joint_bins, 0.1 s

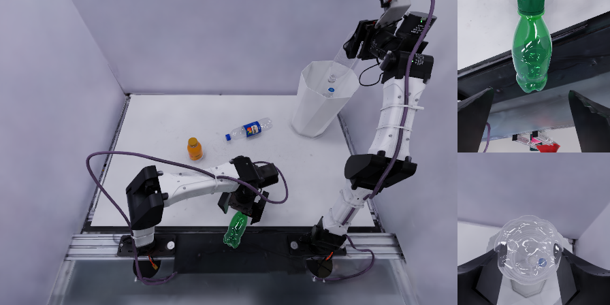R joints -16 115 144 -43 -23 -8, 529 -392 453, 97 13 -21, 14 -99 5, 58. L joints -70 109 91 -71 4 -46, 85 -24 115, -5 -3 -100, -40 -92 5, 93. Camera -111 10 854, 51 0 -86, 0 -100 0

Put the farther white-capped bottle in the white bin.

128 127 127 129 128 128 48 128 128 128 128 128 128 255
